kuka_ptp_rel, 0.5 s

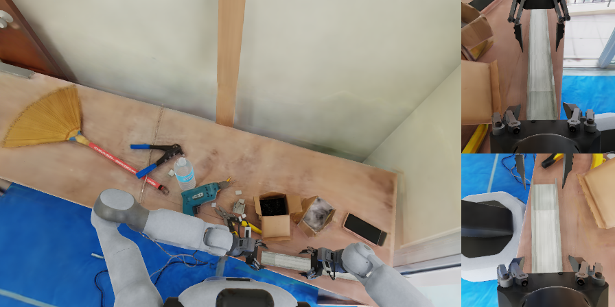R joints -149 13 82 127 17 -17 -50, 205 -266 38, 6 42 -91, 99 -13 0, 73. L joints -16 -58 87 -120 -61 28 -3, 222 -130 44, -8 -64 -76, -99 12 0, 71. Camera 64 30 1242, 46 0 -89, 3 -100 2

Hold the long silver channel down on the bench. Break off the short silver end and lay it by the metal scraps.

R: PTP_REL {A1 -0.27, A2 -1.59, A3 -1.38, A4 -0.49, A5 0.47, A6 -0.09, A7 2.20}
R: GRIP(71.7)
L: PTP_REL {A1 -2.15, A2 -2.62, A3 3.34, A4 1.07, A5 -2.28, A6 -2.83, A7 -2.08}
L: GRIP(69.6)
